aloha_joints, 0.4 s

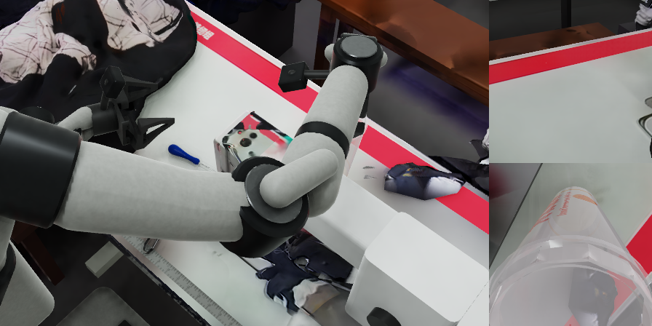R joints -53 35 -48 -71 -28 -10 -80, 551 -203 208, 0 0 -100, 86 51 0, 84. L joints 9 54 -41 -114 23 -19 18, 408 109 121, 91 -39 -16, -40 -92 0, 89. Camera -10 -506 1034, 39 37 -84, 67 -74 -1
[0.159, 0.948, -0.708, -1.987, 0.402, -0.329, 0.316, 0.99, -0.930, 0.609, -0.833, -1.242, -0.485, -0.171, -1.403, 0.94]

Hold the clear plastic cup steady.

[0.159, 0.948, -0.708, -1.987, 0.402, -0.329, 0.316, 0.99, -0.932, 0.610, -0.835, -1.241, -0.478, -0.163, -1.400, 0.90]
